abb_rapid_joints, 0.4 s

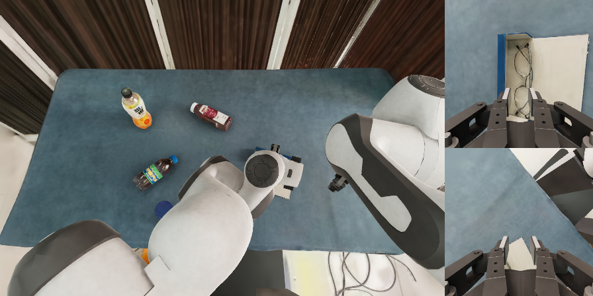R joints -9 -13 -3 -141 1 116 78, 388 -327 225, -20 6 -98, -69 69 19, 30. L joints -53 30 9 -125 -7 180 23, 489 -190 75, 36 -25 -90, -88 24 -42, 24. Camera 213 -26 863, 39 0 -92, 1 -100 0
T_ROB_R: MoveAbsJ [-8.7,-12.6,-2.6,-141.1,0.5,116.3,77.6], vmax, fine, tool0;
T_ROB_R: g_MoveTo 30.0;
T_ROB_L: MoveAbsJ [-52.7,30.0,9.2,-124.9,-6.8,180.1,23.3], vmax, fine, tool0;
T_ROB_L: g_MoveTo 24.5;

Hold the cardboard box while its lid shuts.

T_ROB_R: MoveAbsJ [-9.2,-5.6,-1.7,-137.1,1.4,117.9,88.3], vmax, fine, tool0;
T_ROB_R: g_MoveTo 30.1;
T_ROB_L: MoveAbsJ [-18.5,25.6,-21.8,-130.8,-13.5,177.8,39.5], vmax, fine, tool0;
T_ROB_L: g_MoveTo 0.2;
